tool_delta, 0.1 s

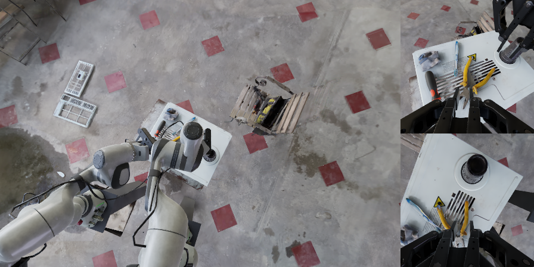R -61 979 86, -9 99 -9, 0 -9 -100, 28. L -208 991 103, 49 83 26, 60 -11 -80, 22. Camera 1432, 0 99 16, 100 0 0

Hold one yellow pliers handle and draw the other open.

R501501492500500500501 L498497497500499500499
